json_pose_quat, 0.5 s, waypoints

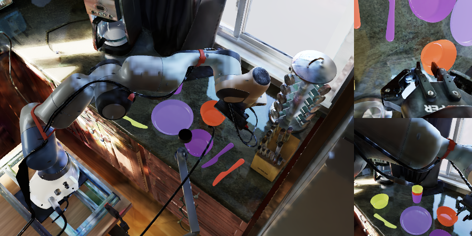R 598 -398 89, 2 26 -97, 0 97 26, 32. Camera -148 -750 1292, 42 35 -84, 65 -76 0
{"arm": {"position": [0.598, -0.398, 0.089], "rotation": [0.009, 0.004, 0.991, 0.132], "gripper": 0.032}}

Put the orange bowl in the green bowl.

{"arm": {"position": [0.602, -0.389, 0.046], "rotation": [-0.002, 0.003, 0.991, 0.130]}}
